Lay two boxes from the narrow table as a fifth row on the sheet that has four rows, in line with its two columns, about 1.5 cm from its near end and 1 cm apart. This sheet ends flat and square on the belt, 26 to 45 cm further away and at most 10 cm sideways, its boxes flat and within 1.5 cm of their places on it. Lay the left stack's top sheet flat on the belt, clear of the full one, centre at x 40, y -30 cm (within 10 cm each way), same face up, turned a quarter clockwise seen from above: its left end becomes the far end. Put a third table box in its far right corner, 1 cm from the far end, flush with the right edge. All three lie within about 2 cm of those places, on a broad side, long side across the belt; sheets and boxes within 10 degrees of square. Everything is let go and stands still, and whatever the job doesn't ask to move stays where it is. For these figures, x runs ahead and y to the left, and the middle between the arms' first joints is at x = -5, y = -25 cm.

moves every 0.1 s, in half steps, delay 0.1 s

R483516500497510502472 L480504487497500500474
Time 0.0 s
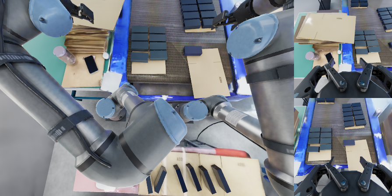C578 R586594356500589545600501496088 L425590361501587548600502496088

R466534501496520505472 L459510476494500499474
R436564501492536509474 L423518455488502501475
R421580502490546513490 L403522445486502501489
R404598502486556515500 L381526432484502502500
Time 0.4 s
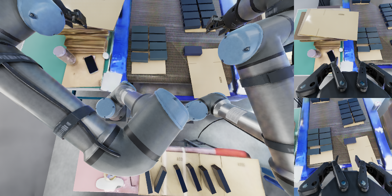C578 R579601356503591542598505482060 L416593356501590544600502495061

R400604503486560515500 L376530429483502500500
R394608502486562515500 L372530424481502502500
R394608502485562516500 L373530425480502500500
R392608504486560518500 L372530427481502502500
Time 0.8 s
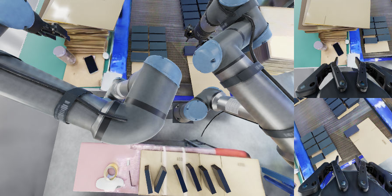C578 R560620357508594532583511446060 L393598343501594534600502493062

R391608502486560518500 L372532427483504500500
R391608502486560515500 L370532425483504500500
R393606501485562516500 L370530425481502502500
R394608502485560516500 L370530425481502502500
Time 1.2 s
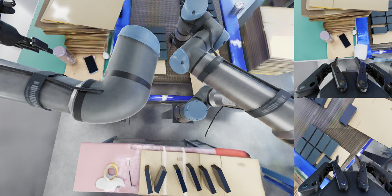C578 R541639357508598521556513418060 L370604329501597523600501491062

R394608500486560515500 L372530424481502502500
R400614498488554514500 L372530424482502499500
R402616494490548513500 L370530425480502500500
R413622491490538510500 L378528429483502500500
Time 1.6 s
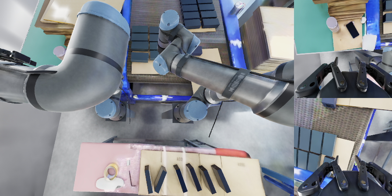C578 R520662357503599510518509402060 L344610314501600509599500490062

R416626486493530508500 L388526435484502502500
R432622484494520505500 L417520450488502501500
R440616480497512502500 L437514463490502500500
R459588486498506501500 L470508483
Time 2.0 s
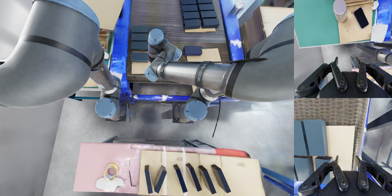C578 R507681355500600506503506400060 L329614305500600502599500489062

R472568486 L484502492
R488532494
R495516496
hold
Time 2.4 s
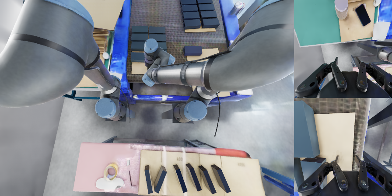C578 R503692353500600506501506400060 L326614303500600500599500488062

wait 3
R500502500
R500504500
R502506499
R502506499
R502506499
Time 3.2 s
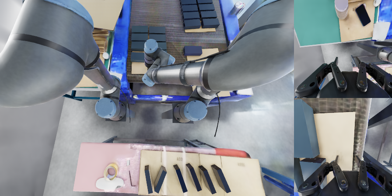C578 R503693353500600506501506400060 L326614303500600500599500488062

R502506499
R502504499
R502504499
R502506499
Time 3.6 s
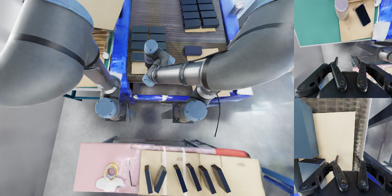C578 R503693353500600506501506400060 L326614303500600500599500488062

R502508499
R502506499
R500504500
R500504500
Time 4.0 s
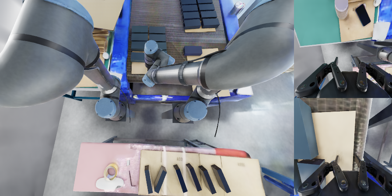C578 R503694353500600506501506400060 L326614303500600500599500488062

R500504500
R500504500
R502506499
R502506499
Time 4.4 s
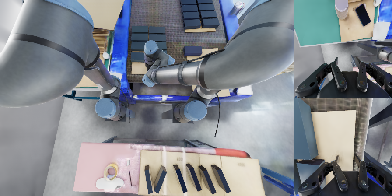C578 R503695353500600506501506400060 L326614303500600500599500488062

R502506499
R502504499
R502504499
R502504499
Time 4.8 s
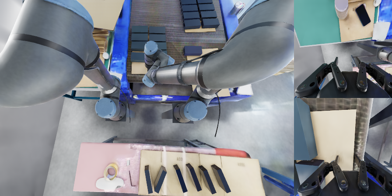C578 R503696353500600506501506400060 L326614303500600500599500488062

R500506500
R502506499
R502508499
R500500500
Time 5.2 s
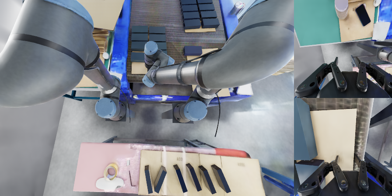C578 R503696353499600506501506400061 L326614303500600500599500488062

R500500500
R503498498
R504500495
hold
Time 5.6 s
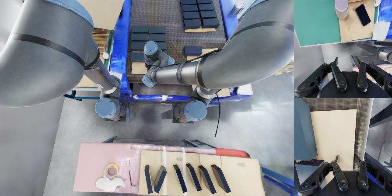C578 R503696353500600506501506400060 L326614303500600500599500488062

hold
R500496500508500501500 L507508477500500500492
R498494501514500502500 L514514452500502500492
R500494503518500501500 L525524411500504500492
R500494503517500500500 L531528386
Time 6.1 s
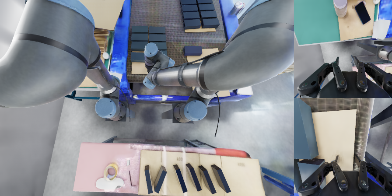C578 R503695353499599511501511401060 L327616298501600500599499488054

R500496507512500499500 L539536363500504500500
R501496512507500500500 L540538357501504502500
R499498518 L540538354501506502500
R499500518 L540538354500506500500
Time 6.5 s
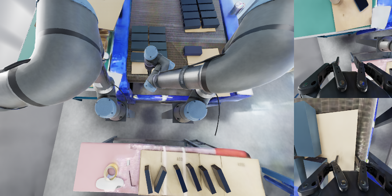C578 R502694355500598518501518402061 L334622274500600500599500485054

R497500522 L540538354
R498500521 L540540354500504500500
R500500523500502500500 L543538355498506501500
R500500523 L544538356500506500500
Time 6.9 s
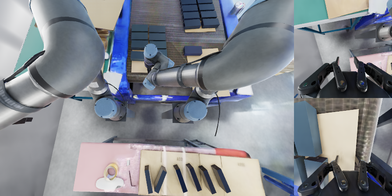C578 R502694358500598518501518402061 L341629247500600500598500482054

R500500523 L551538359500506500500
R498500521 L557540359
R500502520 L569542365500506500500
R498502521 L577542369500506500500
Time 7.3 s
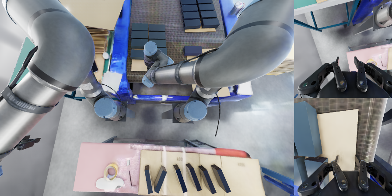C578 R502694362500598518500518402061 L350636221500600500598500479054

R500502523 L588542378500506500500
R500500523 L593540382500506500500
R500500523 L603542392
R498500521500502500500 L610542397500506500500
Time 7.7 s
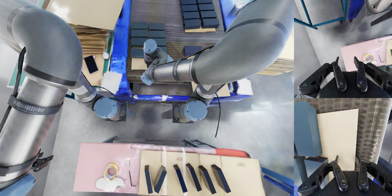C578 R501694366500598518500518402061 L369644196500600500597500474054

R498500521 L618546408
R500500520 L622546413500506500500
R501500522 L629548425500506500500
R500502523 L632546433500506500500
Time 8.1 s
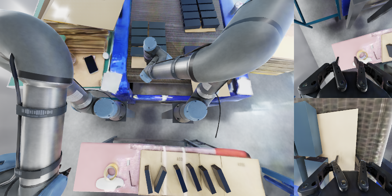C578 R501694370500598518500518402061 L388651181500600500596500472054

R500502523 L637548442500506500500
R498502521 L638548443
R500500520 L640550447500506500500
R500500523 L640550447
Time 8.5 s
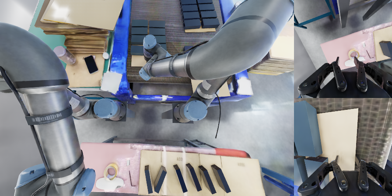C578 R501694373500598518500518402061 L413660170500600500595500469054

R501500522 L639550448500506500500
R500500523500502500500 L637548446
R500500520 L637548446500506500500
R500502523 L639548445500506500500
